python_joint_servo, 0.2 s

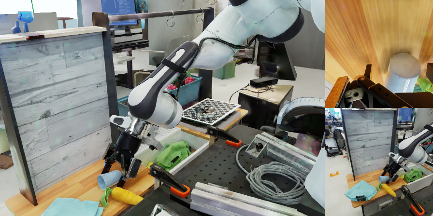R joints -43 81 39 -101 -22 160 -94, 578 101 12, 5 57 -82, -100 8 0, 80. Camera -7 520 554, 61 -69 -38, -75 -66 0
arm.servo_j([-0.757, 1.412, 0.683, -1.756, -0.376, 2.801, -1.640])
arm.gripper.move(0.080)

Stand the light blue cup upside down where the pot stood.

arm.servo_j([-0.477, 1.182, 0.485, -1.842, -0.387, 2.894, -1.371])
